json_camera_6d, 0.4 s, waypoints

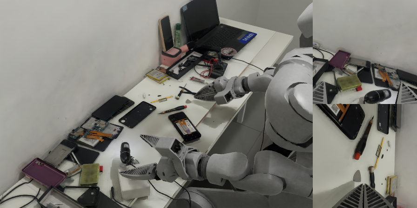R 176 -35 1439, -68 15 71, -48 -84 -27, 0. L -67 151 987, -77 -2 64, 43 -76 49, 119. Camera 926, -1 -78 -63
{"right": {"position": [0.176, -0.035, 1.439], "rotation": [-0.555, 0.527, -0.644, -0.476, -0.836, -0.274], "gripper": 0.000}, "left": {"position": [-0.067, 0.151, 0.987], "rotation": [-0.472, -0.651, -0.594, 0.428, -0.758, 0.492], "gripper": 0.119}}

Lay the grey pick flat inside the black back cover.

{"right": {"position": [0.164, -0.036, 1.448], "rotation": [-0.555, 0.533, -0.639, -0.476, -0.833, -0.281], "gripper": 0.000}, "left": {"position": [-0.067, 0.151, 0.987], "rotation": [-0.472, -0.651, -0.594, 0.428, -0.758, 0.492], "gripper": 0.119}}
